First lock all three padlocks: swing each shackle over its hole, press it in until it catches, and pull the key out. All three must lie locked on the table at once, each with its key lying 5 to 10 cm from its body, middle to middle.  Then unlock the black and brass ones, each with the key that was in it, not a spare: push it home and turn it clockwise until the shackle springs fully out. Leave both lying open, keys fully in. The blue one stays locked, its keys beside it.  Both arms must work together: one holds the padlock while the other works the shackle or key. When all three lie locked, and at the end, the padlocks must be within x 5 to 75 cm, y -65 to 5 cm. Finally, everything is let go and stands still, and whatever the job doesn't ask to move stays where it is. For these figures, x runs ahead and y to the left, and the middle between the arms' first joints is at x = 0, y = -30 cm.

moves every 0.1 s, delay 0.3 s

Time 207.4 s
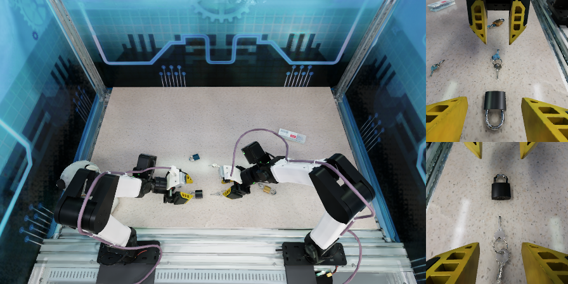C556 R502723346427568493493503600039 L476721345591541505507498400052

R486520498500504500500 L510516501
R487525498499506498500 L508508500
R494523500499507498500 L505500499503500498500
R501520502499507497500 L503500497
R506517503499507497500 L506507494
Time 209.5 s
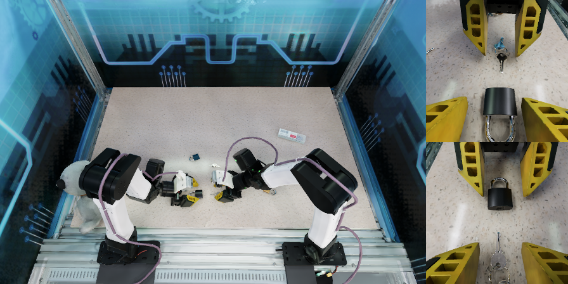C556 R495730345425566495494501600039 L481732347591540506508498400052

hold
hold
R501501500
hold
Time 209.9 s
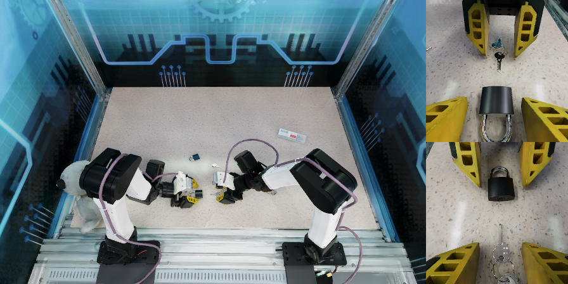C556 R496733345427568496497502600039 L481732346591540506507498400052

R501501499
hold
R501501499
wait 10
R501501500499500499495 L500500500500501501495
R501501499499500499495 L500500500500501501495
R501501499499500499490 L500500500500501500490
R501501498499499500490 L500499500500500500490
R501501498499499500490 L500499501500500500490
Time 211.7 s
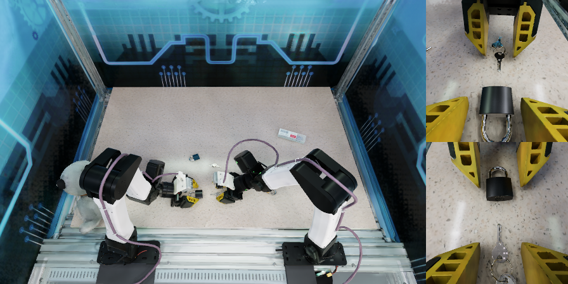C556 R496733345427568497497501600036 L481732346591540506507498400049

R501501497498499500490 L500499501500500500490
R500501496498499500490 L500499501500500500490
R500501497498499500490 L501499501500500500490
R500501497498499500492 L501499501500500500490
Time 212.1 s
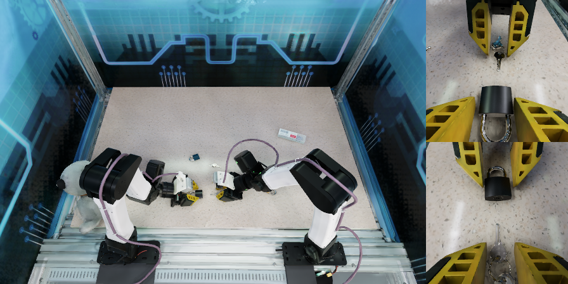C556 R496733346427568498498501600022 L481732346591541506507497400035

R501501497498499500492 L501499501500500500495
R500501497498499500495 L501499501500500500495
R500500497499499500505 L500499501500500500495
R505483501 L506483501500500500505
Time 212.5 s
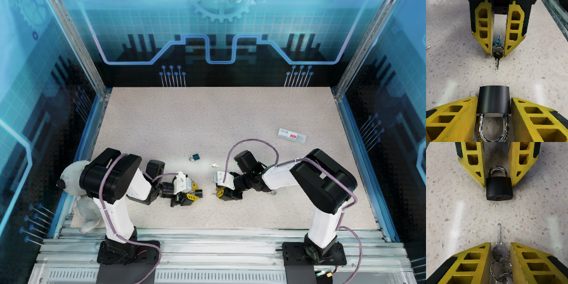C556 R496733346427568498498501600016 L481732346591541506507497400031

R510467504498498500500 L511467501
R517463508494493501500 L519464502505495501500
R518460516493488504500 L523468505508489501500
R517462519493483508500 L525482505508484502500
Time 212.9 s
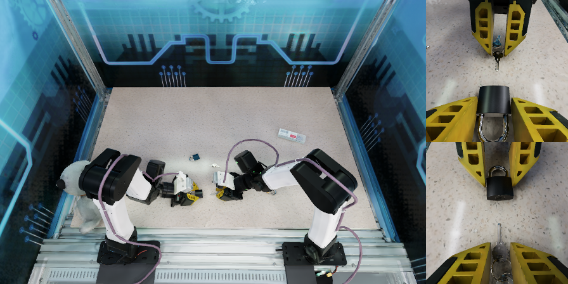C556 R496733345427568497497501600016 L481732346591541505507496400032

R519469513491480509500 L523487507510479502500
R513482500492483507500 L514486514510482500500
R514484495491483506500 L514479521513481497500
R512481495492484507500 L513476523514481496500
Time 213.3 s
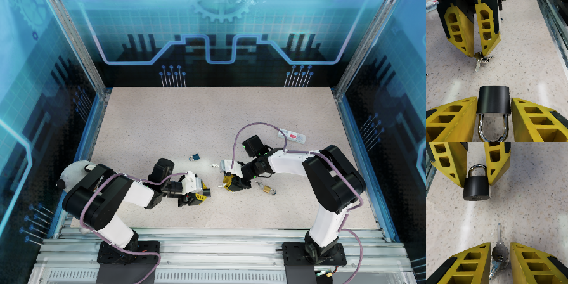C556 R504724351428568485491511599016 L489724342589545510510503400032

R511479504493485508500 L516476519515482496500
R509481504495490507500 L511476515513487495500
R508483500495491506500 L508476518512487494500
R507483498495492506500 L507475518511487493500
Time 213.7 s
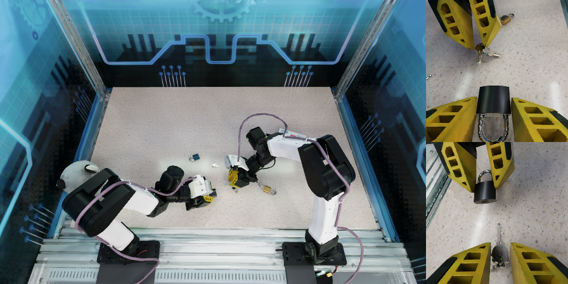C556 R509722352430564468476521595016 L494724343584550523521510403032

R506483503496493506500 L510474516512489493500
R507484505496494505500 L511473514512490492500
R507484504496494505500 L511471516512490492500
R506484503496494505500 L512470517512490491500
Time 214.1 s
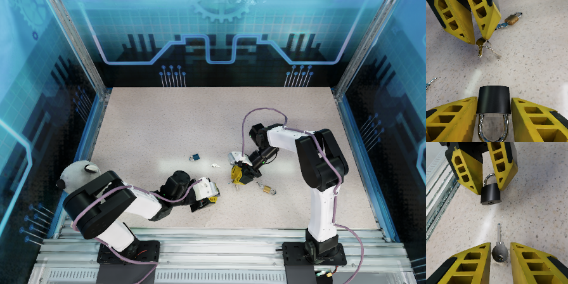C556 R512720352432561459467526591016 L497724343580551532528516405032

R505485502496495505500 L512470517511491491500
R503487501497497504500 L511470518510492490500
R501488501498499504500 L510470518509493489500
R500489501499500503500 L510469517509494489500
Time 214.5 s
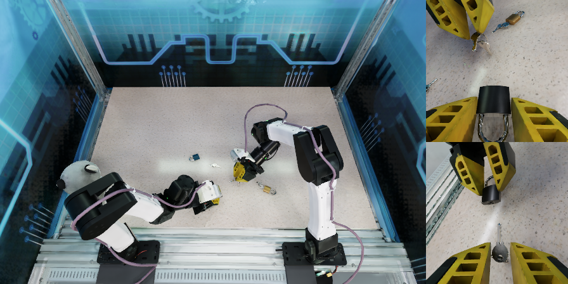C556 R515719353434558453461528588016 L498724343577552537531520407032

R499489503499500503500 L510469516509495489500
R499490504499501503500 L511469515509496489500
R499491504499501503500 L511469515508497489500
R500495502 L511471514508497489500
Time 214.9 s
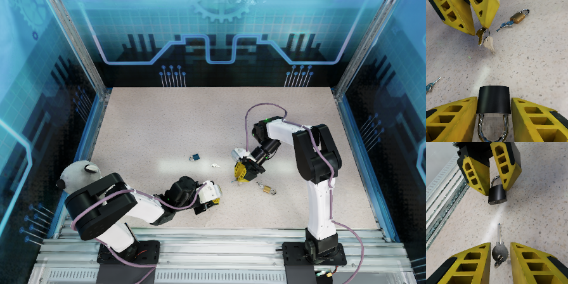C556 R515718353435557450459529586016 L498724343576552540533522408032

R500498500 L509474511507498490500
L506480508506499492500
L504486505504499495500
L502491503503500497500
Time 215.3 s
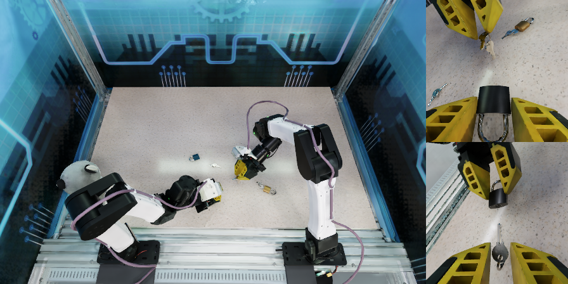C556 R515716354433555450459528587016 L499722345576549543536523410032

L501495502
hold
hold
hold
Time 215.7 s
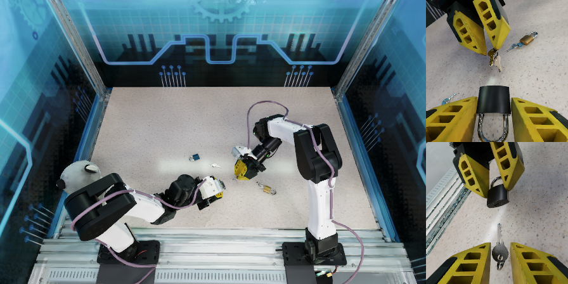C556 R515716353433554450459529586016 L501717347579541546539525411032

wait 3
L500502499
L499502499
L499502499
L499502499
L500502499
L499502499
L499502499
R497500500507499502500 L499502499495498498500
R494500499514498504500 L499502499490497496500
R492500498520496506500 L499502499486495495500
R490498497525496507500 L499502499483494494500
R488494500529495508500 L499503499482494493500
R487494502530495508500 L499505498480494493500
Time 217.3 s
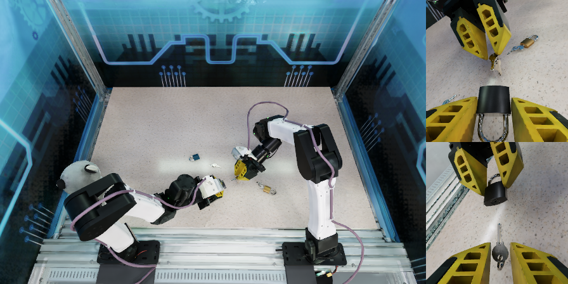C556 R515717353432555451458526587016 L501716347579541546540522411032

R491497505524496506500 L498507497484496495500
R494499507517498504500 L498506497488498497500
R497500506512499502500 L499505497492499499500
R498499503509499501500 L499504498494500499500
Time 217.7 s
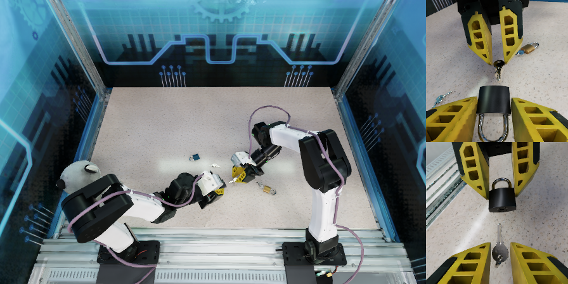C556 R512716351430559460454506588016 L502716347579541546547509412032

R499499501508499500500 L499504498495500500500
R500498501508499500500 L499503498495500500500
R499497501507499500500 L499503499496500500500
R499497501505499500500 L499502499
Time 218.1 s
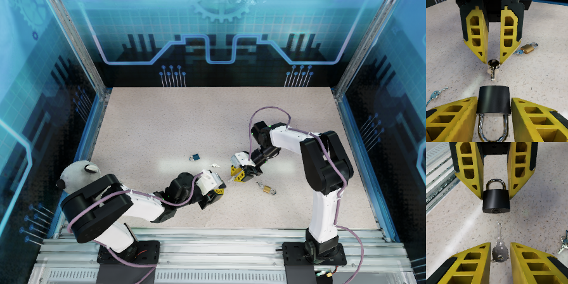C556 R512717353429560463453499588016 L501716347579542545548503412032

hold
hold
hold
hold
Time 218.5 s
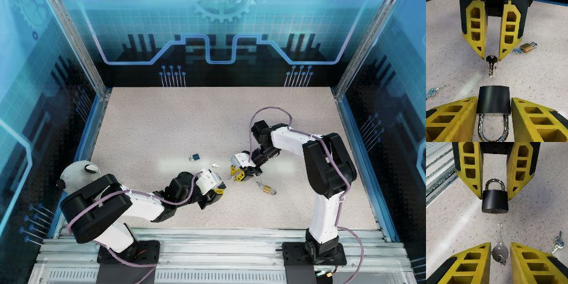C556 R511716353429562466452493588016 L501717347579544543548500412032

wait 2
R500500500503497502500
R500500500506494504500
R497500497506493503500
R495500494504494503500
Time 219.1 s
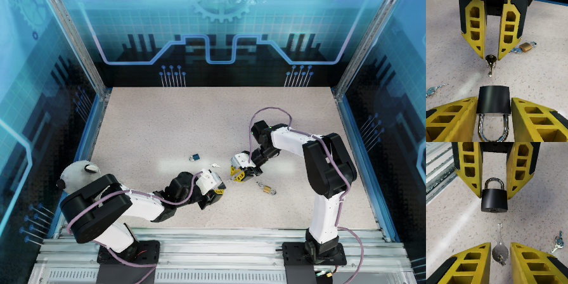C556 R511716353430563467452493588016 L501717347579544543548500412032

R493500492502495502500
R493500492501495501500
R493499494501496501500
R494499494501496501500
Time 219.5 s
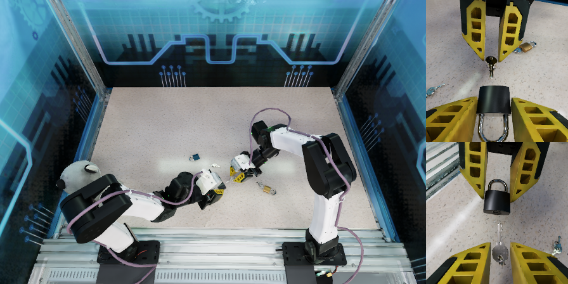C556 R511716353430563466448488585016 L501717347579544543548500412032

R495498496501497501500
R497498498
R497498499
R497498499
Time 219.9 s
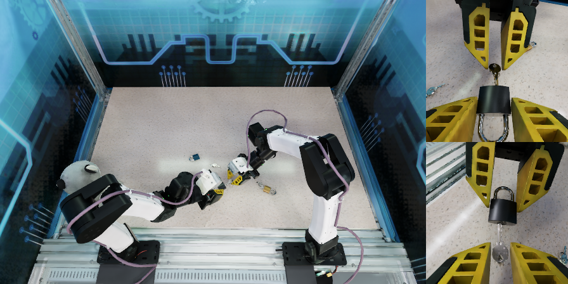C556 R509717350431563463445488582016 L501717347579544543548500412032

R497498499
R497498499
R497498499
R498498499
R498498499
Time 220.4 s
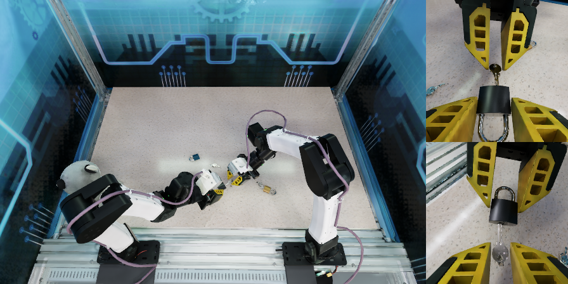C556 R509717350432563463444487582016 L501717347579544543548499412032

R498498499
R498497499
R498498499
R498498499
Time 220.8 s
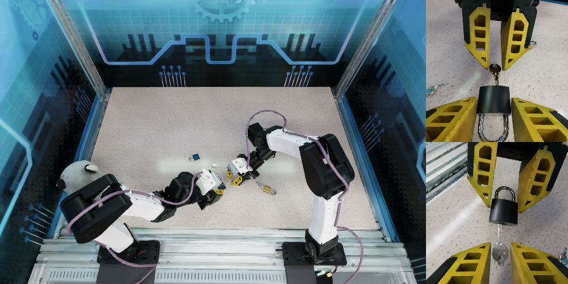C556 R509717350432563463444487581016 L501717347579544543548499412032

R498498499
R498498499
R498498499
R498498499
R498498499
R495496497495505498500 L502495502502500498500
R492495494491510495500 L504491503503500497500
R488494492491509496500 L505489504503500497500
R487493490493506499500 L507487504504500496500
R485493488494503503500 L508486503504501496500
R486494488494502504500 L508484504505501495500
R484493487495501506500 L509483505505501494500
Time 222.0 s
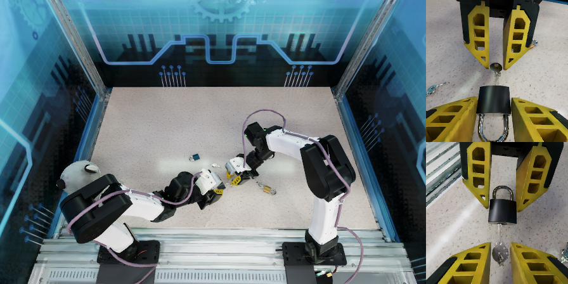C556 R508717350434566465448492585016 L501717347578545543548499412032

R483492486496500507500 L510481505505500493500
R482491486496499508500 L511479506505500493500
R483490487496498508500 L511478506505500493500
R484490487496498508500 L511478507506500492500
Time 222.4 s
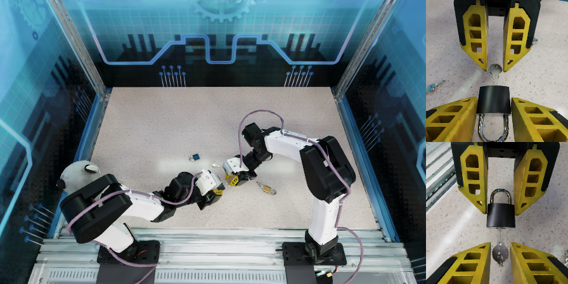C556 R507717349435567466450496587016 L500718346578546543548500412032

R484489488497498509500 L512477507506500492500
R485489488497497509500 L512477507506500492500
R485489488497497509500 L512477507506500492500
R486489488497497509500 L512477507506500492500
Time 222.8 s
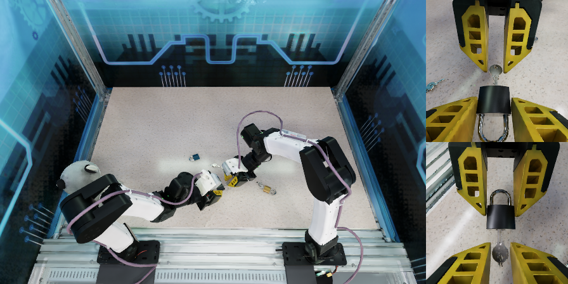C556 R506718348435568466451497587016 L500719346578546542548500412032

R485489489497497509500 L512477507506500492500
R486489489497497509500 L512477507506500492500
R484488487496497510500 L513474508507500491500
R482487485496497511500 L514471509507500490500
R482487485496497511500 L515470509507500490500
R482487485491497509500 L515470508512500493500
R482487485487497506500 L515471508516500495500
R481486487483497504500 L515471508519500497500
R481487487480497502500 L515471507521500498500
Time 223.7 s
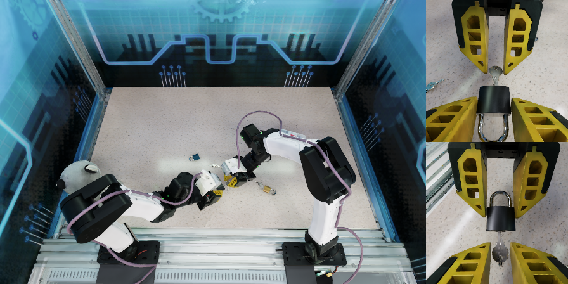C556 R506718348435568466452497587016 L500719346578546542548500412032

R487491487486498504500 L513476506512500496500
R490492484493499509500 L513476504505502491500
R490492484499499513500 L513476504498502488500
R491492483503498515500 L513476504495503485500
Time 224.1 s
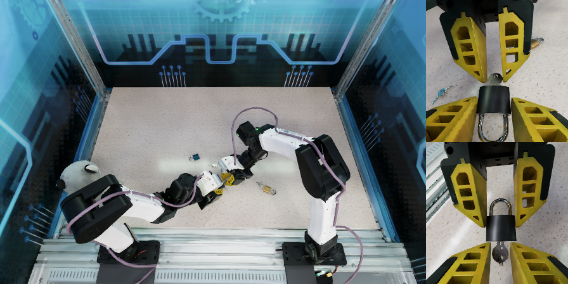C556 R504716349437568461450503587016 L500717348576544548549511413032

R490491486506498516500 L513475505492502483500
R489490487507498517500 L512475507491501483500
R489490488509498517500 L512475508490500483500
R489490489510497517500 L512476509490500483500
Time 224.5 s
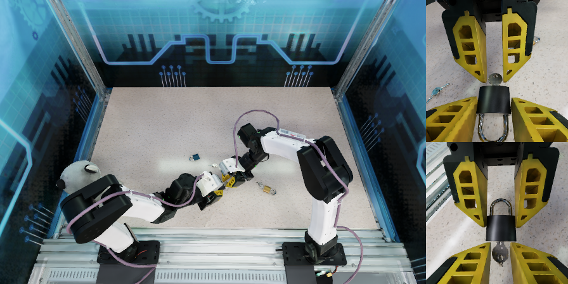C556 R504717347436567463450500587016 L501718347577545545548507412032

R489491491502497512500 L512476510497499488500
R488491493495496507500 L512476510505498492500
R488492493489496503500 L512476511512498496500
R488491494485496501500 L513476511516498498500
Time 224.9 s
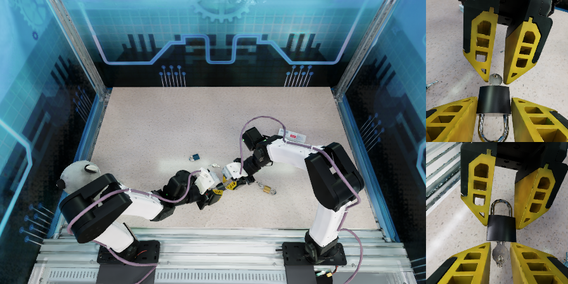C556 R504716346430565472452485586016 L501717345582544538546491411032

R488492492486497502500 L512477511515498498500
R490492489488497504500 L513477509513499497500
R490492488490497506500 L513477507510500495500
R490492488491497507500 L513477508509499495500
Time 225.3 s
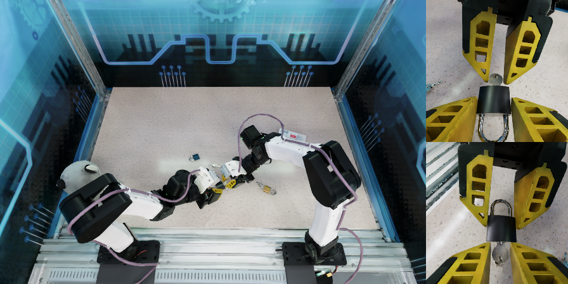C556 R504716347432566469451490586016 L500717347580544540547494412032

R489492489492498507500 L512477508508499494500
R489492489492498507500 L512477508508499494500
R489492489491498507500 L512477508508499494500
R489492489492498507500 L512477508508499494500
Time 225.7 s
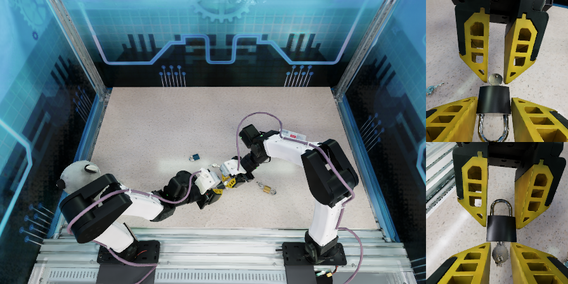C556 R504716347433567468451492587016 L501717347580544541547497412032

R491494491490498505500 L511481507510499497500
R492495493488498503500 L509484506512499500500
R493496494487499502500 L508486505512499501500
R495497495487499502500 L507489504512499502500
R496498495488500501500 L506491502511500503500
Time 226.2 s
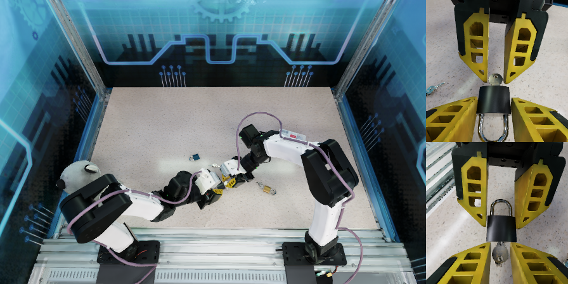C556 R504716347433567467451493587016 L501717347579544542548499412032

R496498495489500502500 L506491501509500502500
R496497495486500501500 L506491501513500504500
R496497495483500499500 L507491500517500506500
R496497495480500497500 L506491500521500508500
